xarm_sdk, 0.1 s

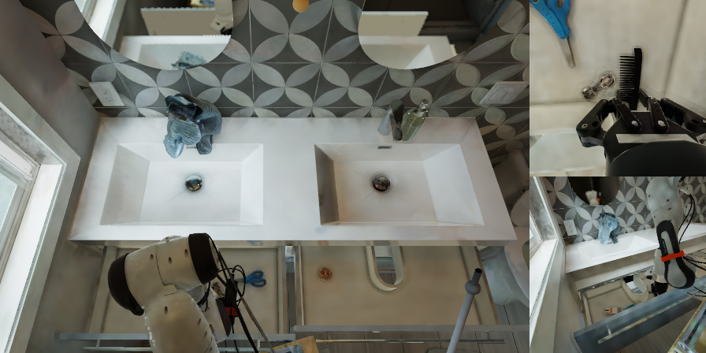R 267 25 -252, -1 1 -100, -96 29 1, 44. Camera 86 -133 1098, 44 -11 -89, -25 -97 0
arm.set_servo_cartesian([267.4, 24.7, -252.0, 179.6, 0.3, -107.0])
arm.set_gripper_position(448)

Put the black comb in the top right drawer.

arm.set_servo_cartesian([263.3, 16.9, -210.8, 179.1, 0.0, -107.4])
arm.set_gripper_position(39)
